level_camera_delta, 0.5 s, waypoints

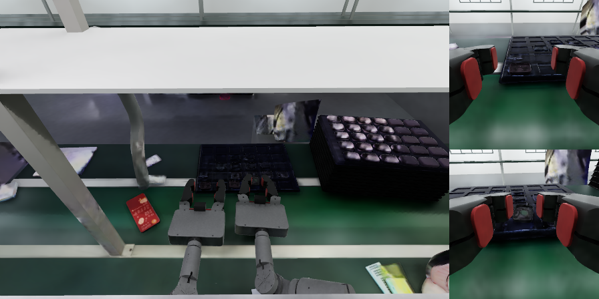R 138 743 613, 8 23 97, 100 0 -8, 53. L -84 732 576, 4 24 97, 100 4 -5, 106. Base. Camera 1529, 0 68 74, 100 1 0

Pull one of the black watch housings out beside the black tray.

R504506502500500500511 L500500500500500500499 B500500500
